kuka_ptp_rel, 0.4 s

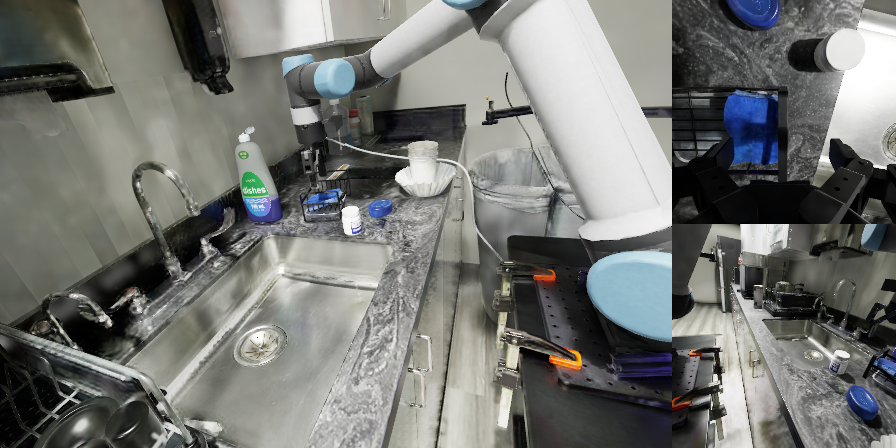R joints -211 -58 78 -109 -90 140, 664 -236 278, -1 1 -100, -16 99 1, 85. Camera 284 524 574, 37 -81 -46, -93 -35 -15

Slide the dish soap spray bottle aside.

GRIP(85.0)
